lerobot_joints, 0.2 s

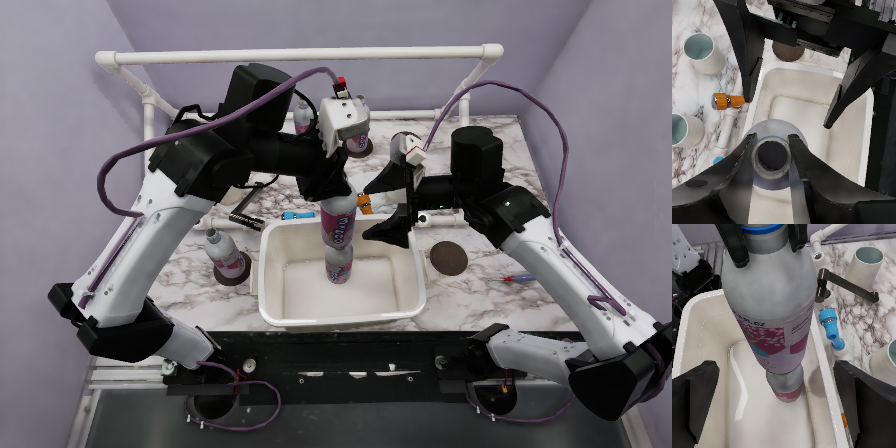R joints 27 67 67 -23 -56 -18, 221 -42 317, 7 97 -22, 100 -9 -5, 92. L joints -43 89 117 -62 29 16, 228 3 396, 22 -84 -50, -97 -26 2, 26. Camera -112 25 855, 49 -1 -87, -2 -100 0
{"right_j1.pos": 26.6, "right_j2.pos": 67.5, "right_j3.pos": 66.8, "right_j4.pos": -22.9, "right_j5.pos": -56.1, "right_j6.pos": -18.2, "right_grip.pos": 100, "left_j1.pos": -42.8, "left_j2.pos": 88.7, "left_j3.pos": 116.9, "left_j4.pos": -62.2, "left_j5.pos": 29.1, "left_j6.pos": 16.5, "left_grip.pos": 29}

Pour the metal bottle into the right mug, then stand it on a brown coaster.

{"right_j1.pos": 27.0, "right_j2.pos": 66.5, "right_j3.pos": 67.7, "right_j4.pos": -21.8, "right_j5.pos": -55.8, "right_j6.pos": -17.9, "right_grip.pos": 100, "left_j1.pos": -42.7, "left_j2.pos": 88.9, "left_j3.pos": 118.1, "left_j4.pos": -61.8, "left_j5.pos": 29.9, "left_j6.pos": 17.3, "left_grip.pos": 21}
